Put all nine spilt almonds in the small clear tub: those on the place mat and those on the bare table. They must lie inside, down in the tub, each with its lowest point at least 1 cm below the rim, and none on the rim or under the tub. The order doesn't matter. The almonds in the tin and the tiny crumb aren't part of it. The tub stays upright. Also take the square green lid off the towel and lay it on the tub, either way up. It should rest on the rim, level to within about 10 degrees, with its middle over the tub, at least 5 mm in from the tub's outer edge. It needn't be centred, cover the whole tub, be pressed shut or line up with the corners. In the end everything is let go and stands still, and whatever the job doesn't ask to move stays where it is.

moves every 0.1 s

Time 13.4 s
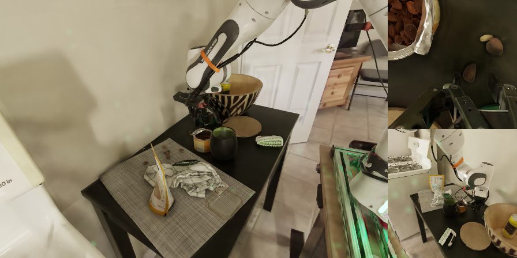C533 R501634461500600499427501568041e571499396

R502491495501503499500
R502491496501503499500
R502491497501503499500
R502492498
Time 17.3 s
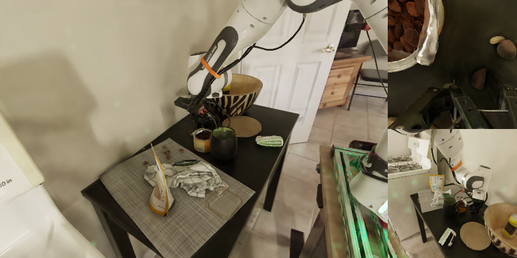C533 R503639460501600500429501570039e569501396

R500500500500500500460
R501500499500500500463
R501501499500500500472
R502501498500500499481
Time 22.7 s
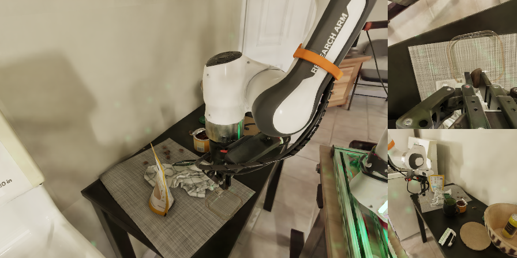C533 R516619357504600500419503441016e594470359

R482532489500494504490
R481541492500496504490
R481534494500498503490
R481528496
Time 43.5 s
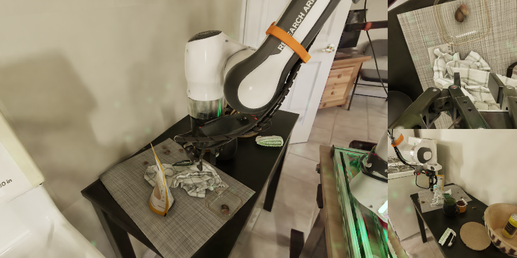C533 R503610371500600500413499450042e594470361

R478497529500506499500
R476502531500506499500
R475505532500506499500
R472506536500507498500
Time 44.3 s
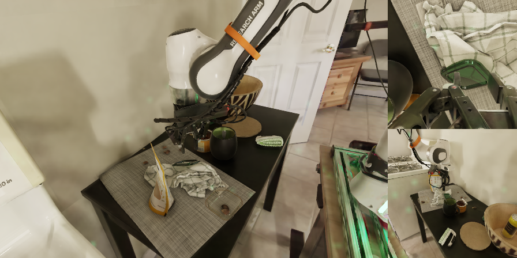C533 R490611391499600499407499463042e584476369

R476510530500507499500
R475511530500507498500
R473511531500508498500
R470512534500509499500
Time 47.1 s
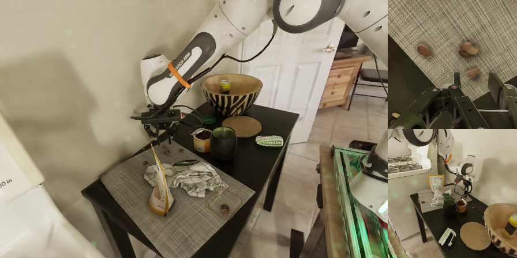C533 R463634431500600500401500488042e558510387

R499499498
R498500498
R498500498
R499501498
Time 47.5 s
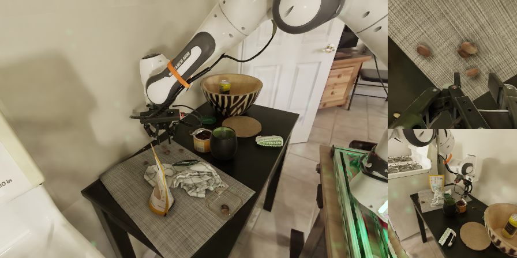C533 R463633431500600499400500491042e558511387

R499501498
hold
hold
hold
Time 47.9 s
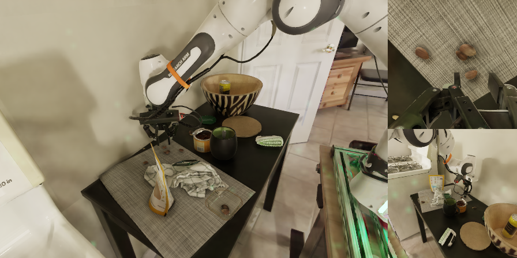C533 R462634431501600499400500491042e557511387

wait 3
R501502501
R500505501
R500506502
R500508502
R500509502
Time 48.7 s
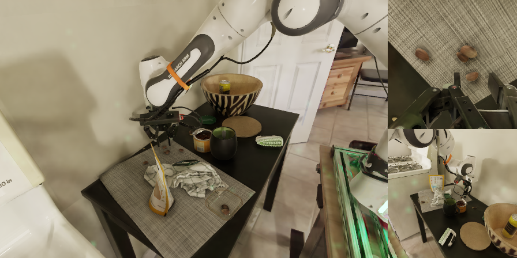C533 R463635430501600499400501491042e557512387

R499509502
R498509502
R498509503
R497510503
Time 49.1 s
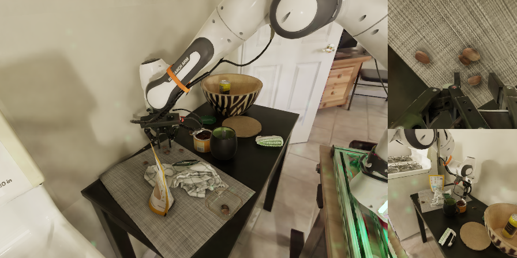C533 R463638430502600499400502491042e557513387

R497510503
R497510503
R496510503
R496511503
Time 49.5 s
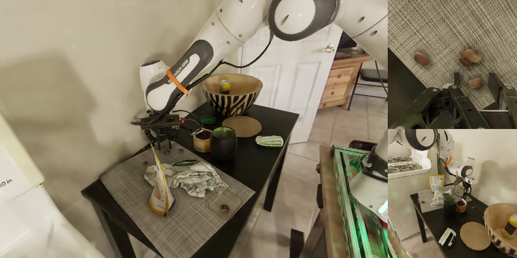C533 R463639430502600498400502491042e556514387

R497514503
R500500500500500500500
hold
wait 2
R500500500500500500460
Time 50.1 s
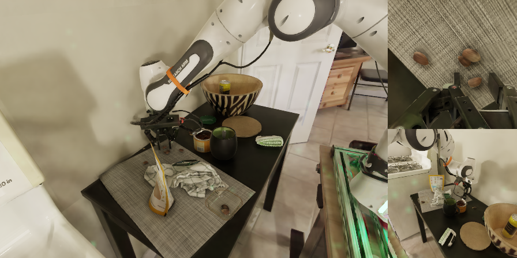C533 R463639430502600498400502491040e556514387

R500500500500500500460
R501500500500500500462
R501501500500500500472
R502501499500500500480
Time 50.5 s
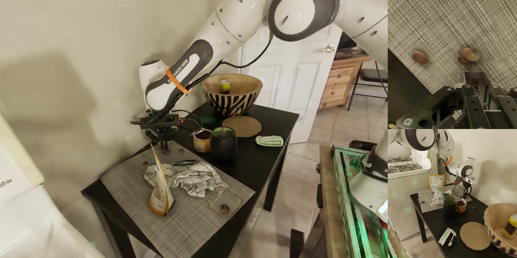C533 R463638430502600499400502491015e556514387

R502501499500500500486
R502501499500500500486
R502501499500500500486
R502501499
R502501499
R502501499
R502501499
R502501499
R502501499
R502501499
R502501499
R506482493
R511462486500498500490
R517456476500496500490
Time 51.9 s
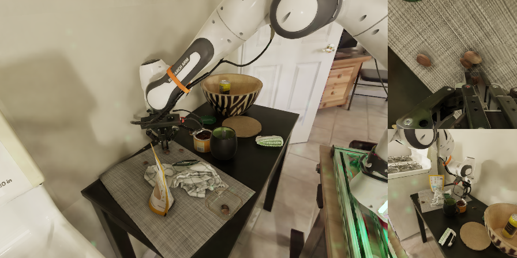C533 R464638429502600498400502490015e556513387

R521452468500493501490
R526454463500491501490
R522466471500492501490
R522471471501492502490
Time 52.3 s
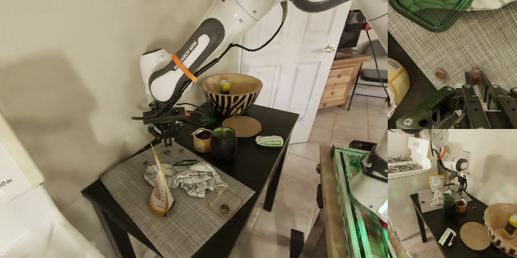C533 R470627419504600498401504486015e562500381

R523474470501491502490
R525474467501489503490
R518476475501490503490
R519474474502490503490
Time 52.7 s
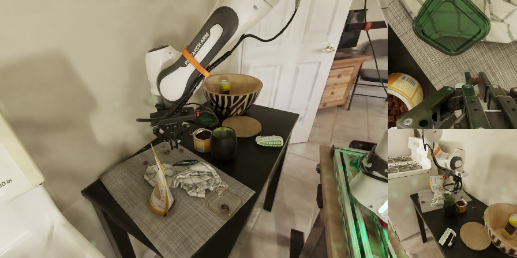C533 R477624410504600497402504480015e567492378

R519473472502489503490
R522472467502488503490
R516475476502490503490
R517475475503489503490
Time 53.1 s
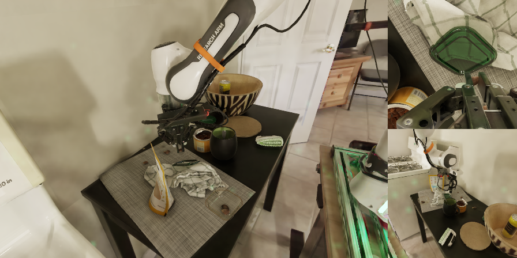C533 R483620401504600497404503473015e573485374

R518474474503489504490
R520474469503488504490
R514477476503490503490
R515477475503489503490
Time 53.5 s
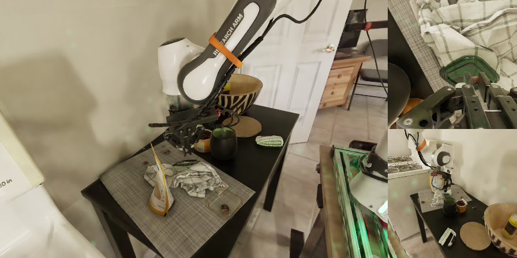C533 R489617392504600497405503468015e578480370

R516477473503488504490
R518477469503487504490
R513479477503490504490
R513480475503490504490
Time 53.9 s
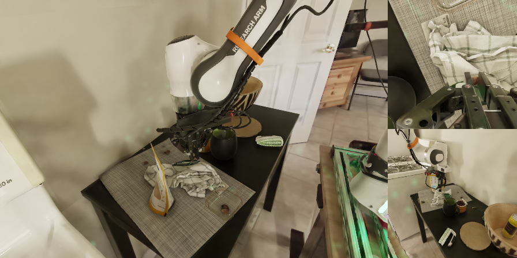C533 R496614382504600497408503460015e584475366

R514482472503489504490
R516484467502488504490
R510485475502489504490
R511487474502489504490
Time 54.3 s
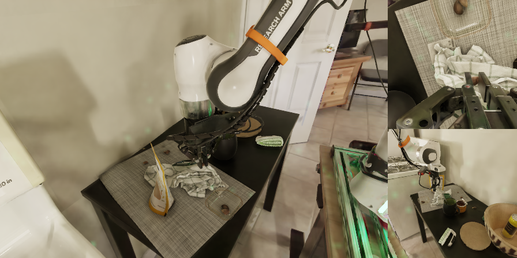C533 R502613372505600498411503454015e590472362

R511490472502489505490
R514493466502488505490
R508492474502490504490
R508501477502490504490
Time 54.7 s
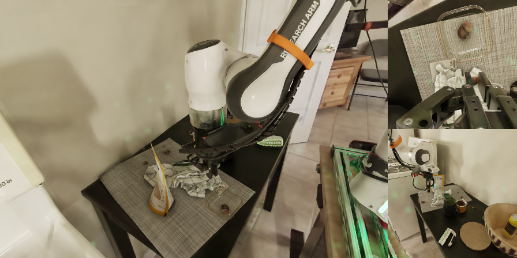C533 R508614363505600498415503447015e593471360

R506509481502489505490
R507517481502489505490
R503527486502490504490
R497535491501491504490
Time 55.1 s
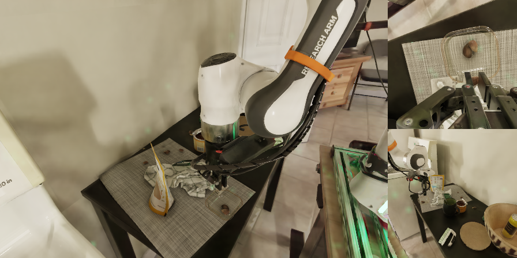C533 R514621358503600499419502441015e592471359

R491542496501493504490
R487532498501496503490
R484526499501497503490
R482519499501498503490
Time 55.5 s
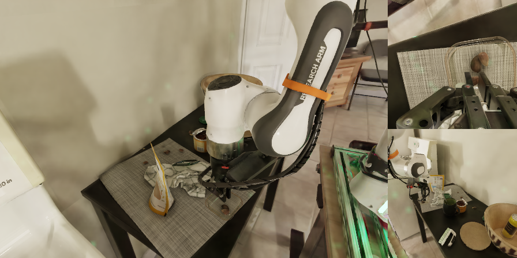C533 R517632357504600499421502439015e584475360

R479512499501498504490
R478509498501498504490
R477504498501498503514
R477500498501498503508
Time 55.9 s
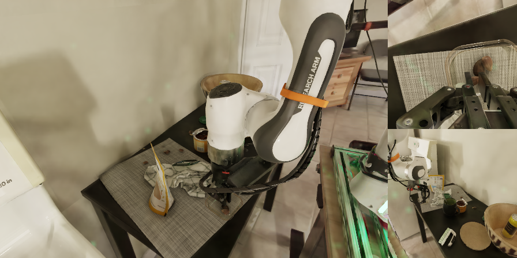C533 R517635357503600499421502439019e582476361

R486479499501498503508
R495458500501498503500
R496459500501498503500
R497463500501497503500
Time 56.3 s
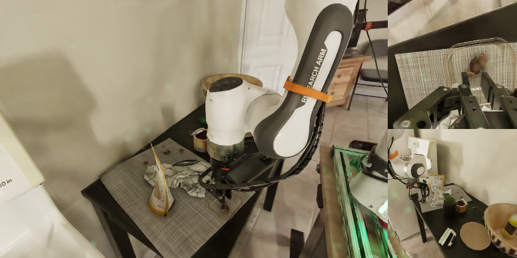C533 R517630357502600499420502440023e585475360

R496473501501497503500
R496483501500497502500
R494488501500497501500
R492489501500497501500
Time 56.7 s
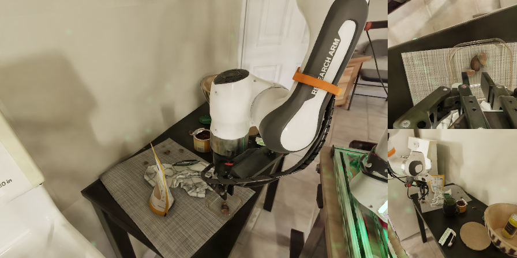C533 R518627357501600500421501439023e589472359

R492490501
R492492501
R494495500
R495498500
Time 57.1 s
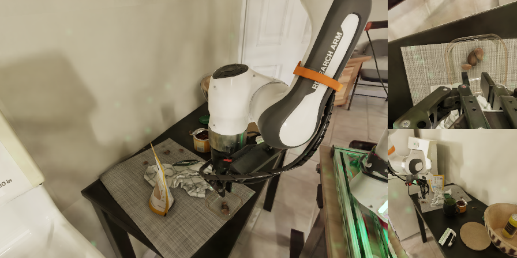C533 R516624357500600500422500438023e591471359

R497501499
R499502500
R500503500
R500503500
R500503500
R500503500
R500503500
R500502500
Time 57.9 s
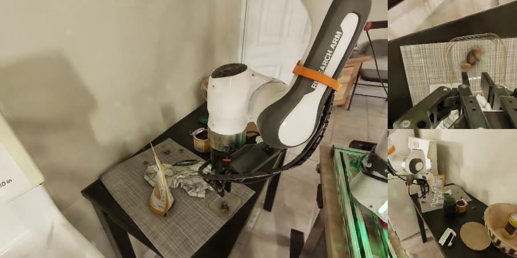C533 R516624357500600500422500438023e591472359

R499502500
hold
hold
hold
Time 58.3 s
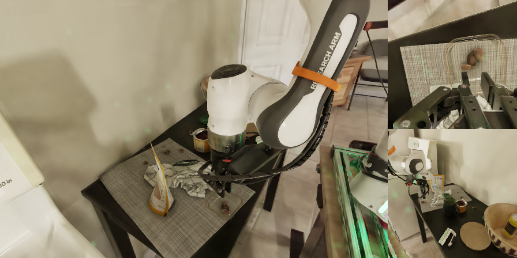C533 R516625357501600500422501438023e590472359

hold
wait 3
R497480511499496500516
R494459522499493500516
R489455533499490499513
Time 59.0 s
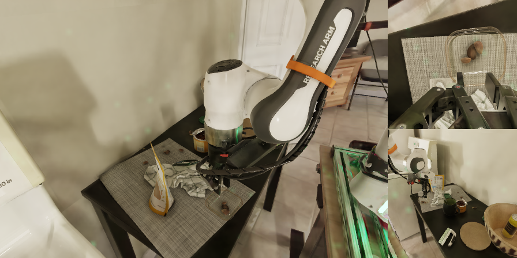C533 R514621361501600499424500435037e592471360

R486456539500489499500
R485464539500488499500
R491477527499491499500
R488487527499491498500
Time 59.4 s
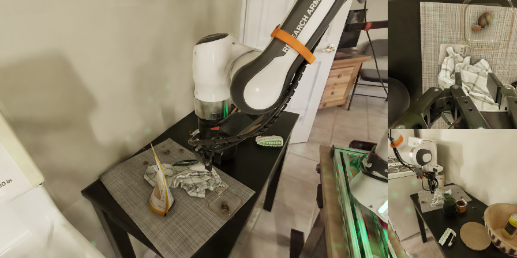C533 R509612372501600499431500427039e596470361

R485493529499490498500
R480496534498489498500
R482499528498491498500
R480504530498491498500
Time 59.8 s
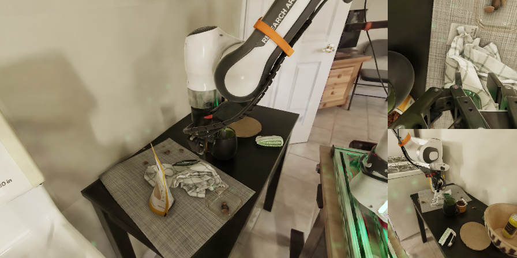C533 R504610382502600499438500421039e593471364

R478506531499490498500
R475507534499489497500
R479506527499491497500
R478509530499491497500
